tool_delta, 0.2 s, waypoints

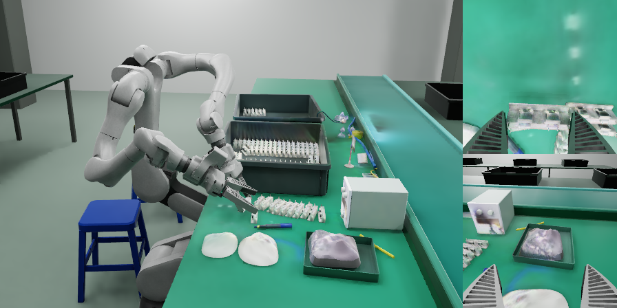R 72 624 1274, 87 50 -2, -2 -1 -100, 119. L 52 765 1547, 40 90 -14, 34 0 94, 92. Camera 818, 0 34 94, 100 0 0

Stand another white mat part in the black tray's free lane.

R499500500500500500500 L502502500499501500495
